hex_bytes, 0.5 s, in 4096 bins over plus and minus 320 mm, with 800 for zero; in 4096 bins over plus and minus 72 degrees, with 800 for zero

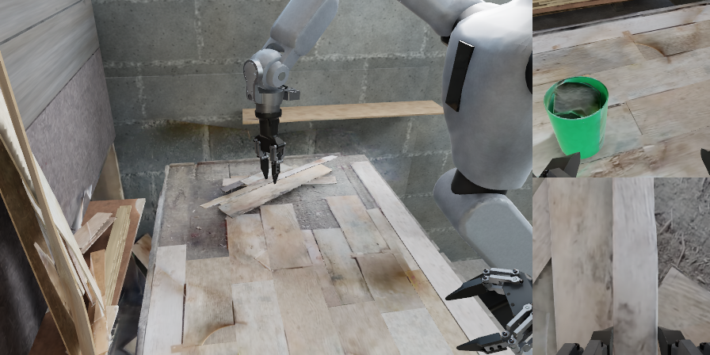R 15 564 1001, 4 99 -10, 65 -11 -75, 34. L 278 485 435, -80 58 17, 18 -3 98, 90. Camera 639, 0 49 87, 100 -1 0

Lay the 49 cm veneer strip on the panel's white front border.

6B3B598676E9790948C07800800800800800800000
